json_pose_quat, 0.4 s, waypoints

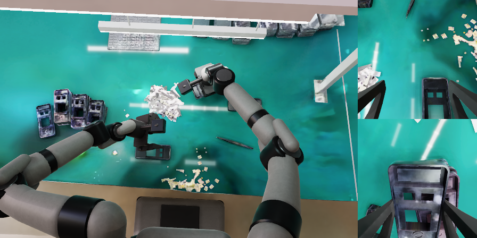R 554 -57 79, 4 1 -100, 90 44 4, 54. L 350 90 111, 2 -72 -70, -100 -2 -2, 75. Camera 76 19 1169, 31 1 -95, 7 -100 1
{"right": {"position": [0.554, -0.057, 0.079], "rotation": [0.012, 0.527, 0.849, 0.015], "gripper": 0.054}, "left": {"position": [0.350, 0.090, 0.111], "rotation": [0.267, 0.655, -0.649, 0.282], "gripper": 0.075}}

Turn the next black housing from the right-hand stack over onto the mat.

{"right": {"position": [0.545, -0.058, 0.110], "rotation": [0.011, 0.531, 0.847, 0.015], "gripper": 0.047}, "left": {"gripper": 0.076}}
